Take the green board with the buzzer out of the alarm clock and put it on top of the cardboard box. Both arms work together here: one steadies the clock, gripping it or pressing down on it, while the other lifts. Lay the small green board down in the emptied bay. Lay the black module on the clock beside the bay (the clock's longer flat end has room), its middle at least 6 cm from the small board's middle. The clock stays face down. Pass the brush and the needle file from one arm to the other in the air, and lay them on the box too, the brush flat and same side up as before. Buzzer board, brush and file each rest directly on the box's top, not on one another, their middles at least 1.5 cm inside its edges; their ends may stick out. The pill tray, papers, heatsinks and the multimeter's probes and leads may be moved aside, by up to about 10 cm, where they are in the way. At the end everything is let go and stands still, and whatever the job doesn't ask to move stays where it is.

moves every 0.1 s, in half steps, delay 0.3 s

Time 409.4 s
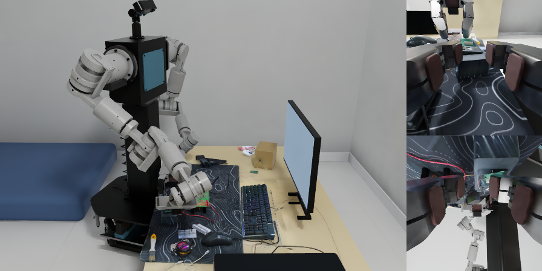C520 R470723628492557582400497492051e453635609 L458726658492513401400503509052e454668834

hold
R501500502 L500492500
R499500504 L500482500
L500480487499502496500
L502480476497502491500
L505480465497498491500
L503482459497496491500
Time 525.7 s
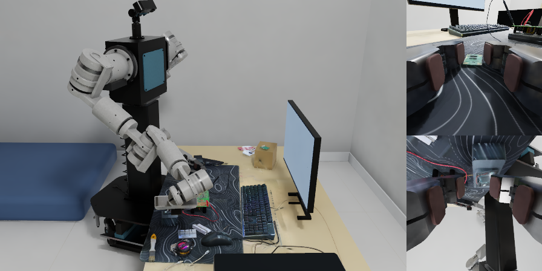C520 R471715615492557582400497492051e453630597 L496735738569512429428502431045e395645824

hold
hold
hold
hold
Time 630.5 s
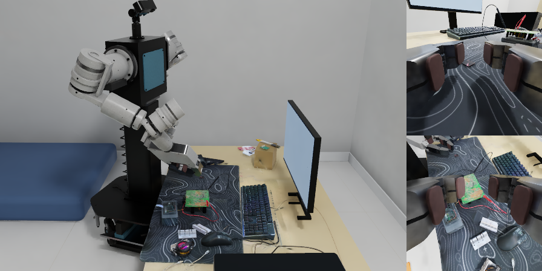C520 R488675622527567570592503461050e463623622 L489730740568512428427501431047e388639822

hold
hold
hold
hold
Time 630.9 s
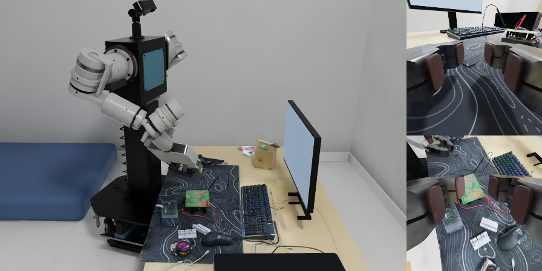C520 R488675622527567570592503461050e463623622 L489730740568512428427501431047e388639822

hold
hold
hold
hold
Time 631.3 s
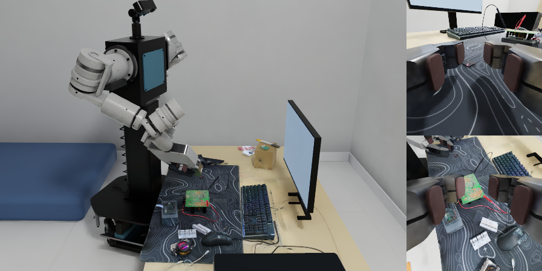C520 R488675622527567570592503461050e463623622 L489730740568512428427501431047e388639822

hold
hold
hold
hold
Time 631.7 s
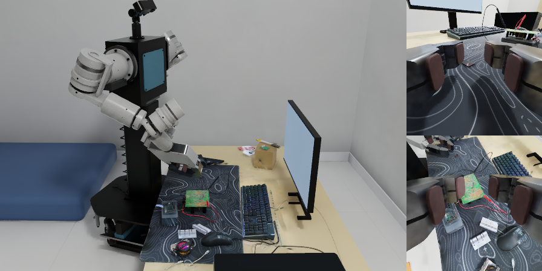C520 R488675622527567570592503461050e463623622 L489730740568512428427501431047e388639822

hold
hold
hold
hold
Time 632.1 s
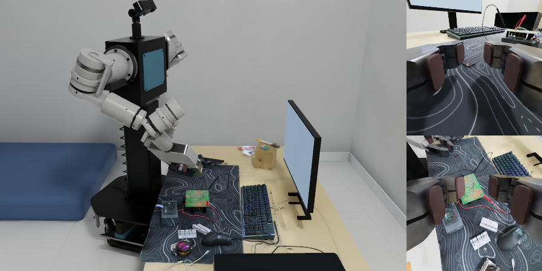C520 R488675622527567570592503461050e463623622 L489730740568512428427501431047e388639822

hold
hold
hold
hold
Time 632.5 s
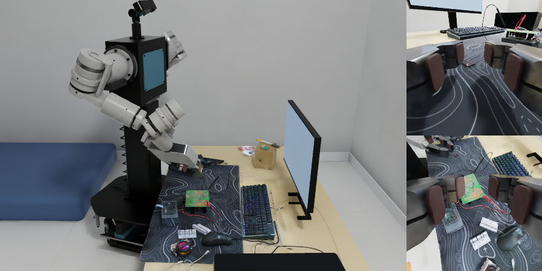C520 R488675622527567570592503461050e463623622 L489730740568512428427501431048e388639822

hold
hold
hold
hold
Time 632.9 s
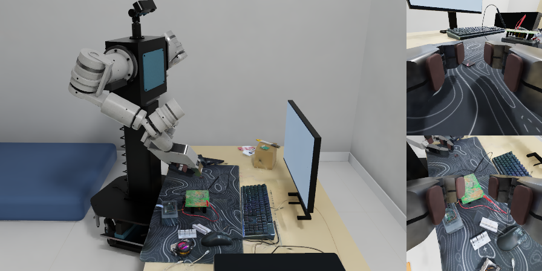C520 R488675622527567570592503461050e463623622 L489730740568512428427502431047e388639822

hold
hold
hold
hold
